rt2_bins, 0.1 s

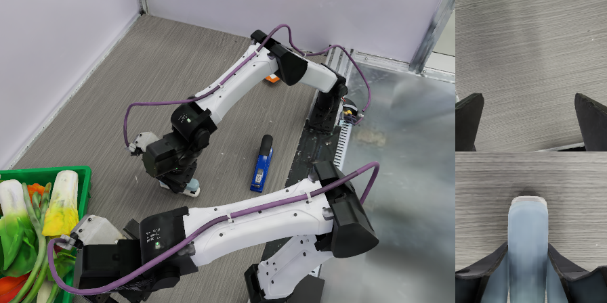R 305 105 26, 45 -2 -89, 1 -100 3, 29. L 241 400 167, 55 -12 -83, -17 -98 3, 86. Camera 4 561 868, 20 -57 -80, -94 -34 0

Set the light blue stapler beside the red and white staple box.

0 128 128 129 129 128 128 255 128 128 128 128 128 128 0
